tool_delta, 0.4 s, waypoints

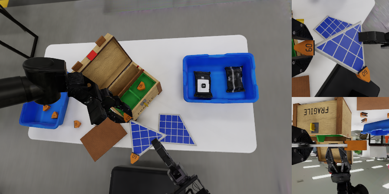R -78 672 -13, -59 -1 81, -3 -100 -3, 5. L -195 661 88, 41 86 -31, -79 17 -58, 32. Camera 855, -17 96 24, 99 17 0

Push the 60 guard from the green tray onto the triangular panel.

R500500500500500500495 L503499501500501500468
